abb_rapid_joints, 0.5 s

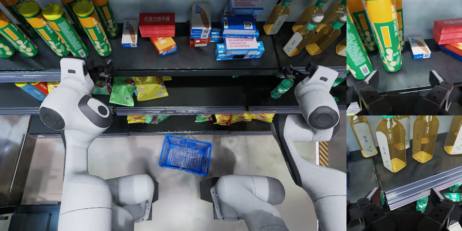R joints -3 -44 -29 -154 -49 172 -12, 446 -475 483, 81 -31 -50, -39 -92 -5, 85. L joints 10 -50 0 -152 -41 160 4, 462 326 544, 89 -8 -46, -11 -99 -5, 85. Camera 0 45 1150, 36 0 -93, -1 -100 0
T_ROB_R: MoveAbsJ [-3.3,-43.9,-29.5,-153.9,-49.5,171.8,-12.3], vmax, fine, tool0;
T_ROB_R: g_MoveTo 84.9;
T_ROB_L: MoveAbsJ [9.7,-49.6,-0.2,-152.2,-40.9,160.0,4.2], vmax, fine, tool0;
T_ROB_L: g_MoveTo 84.9;

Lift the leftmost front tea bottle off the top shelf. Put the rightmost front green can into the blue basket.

T_ROB_R: MoveAbsJ [13.3,-37.0,-45.6,-145.5,-50.0,185.3,-24.2], vmax, fine, tool0;
T_ROB_L: MoveAbsJ [12.3,-39.1,-9.1,-147.6,-46.3,181.0,-4.9], vmax, fine, tool0;
